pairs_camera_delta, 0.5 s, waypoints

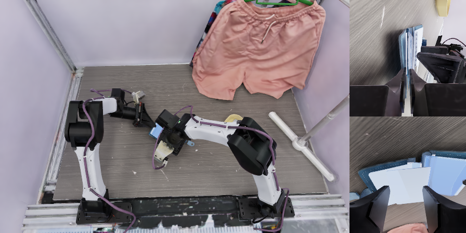R -9 88 962, -25 34 90, -84 -54 -3, 52. L -98 36 982, 93 16 33, 37 -33 -87, 5. Camera 904, -1 -49 -87

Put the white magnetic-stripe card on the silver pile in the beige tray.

R: position x=-26 y=-20 z=-8 rotation rx=+3.1 ry=-5.6 rz=+3.1 grip=-2 | L: position x=+2 y=+1 z=+0 rotation rx=-0.6 ry=+0.3 rz=+0.6 grip=-5
